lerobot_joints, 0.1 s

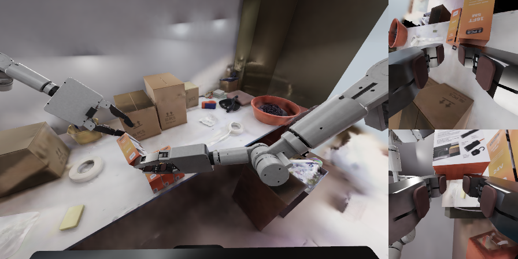R joints 9 82 134 111 113 34 -126, 381 223 202, 9 97 -25, 20 -26 -94, 45. L joints -28 38 26 -55 30 -92 -42, 556 328 249, 6 -70 -71, -58 56 -59, 44. Torso joints 121. Base. Camera 56 2 639, 79 1 -62, -1 -100 -2
{"right_j1.pos": 9.3, "right_j2.pos": 82.0, "right_j3.pos": 134.0, "right_j4.pos": 110.6, "right_j5.pos": 112.7, "right_j6.pos": 34.1, "right_j7.pos": -126.5, "right_grip.pos": 45, "left_j1.pos": -27.9, "left_j2.pos": 37.9, "left_j3.pos": 26.3, "left_j4.pos": -55.1, "left_j5.pos": 30.2, "left_j6.pos": -91.6, "left_j7.pos": -42.2, "left_grip.pos": 43, "t1.pos": 121.5, "forward.pos": 0.0, "left.pos": 0.0, "turn_left.pos": 0.0}

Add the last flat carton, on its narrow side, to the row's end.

{"right_j1.pos": 6.3, "right_j2.pos": 83.0, "right_j3.pos": 133.5, "right_j4.pos": 111.1, "right_j5.pos": 114.0, "right_j6.pos": 37.7, "right_j7.pos": -128.3, "right_grip.pos": 45, "left_j1.pos": -28.0, "left_j2.pos": 36.6, "left_j3.pos": 26.0, "left_j4.pos": -56.8, "left_j5.pos": 30.9, "left_j6.pos": -91.4, "left_j7.pos": -42.3, "left_grip.pos": 44, "t1.pos": 121.5, "forward.pos": 0.0, "left.pos": 0.0, "turn_left.pos": 0.0}
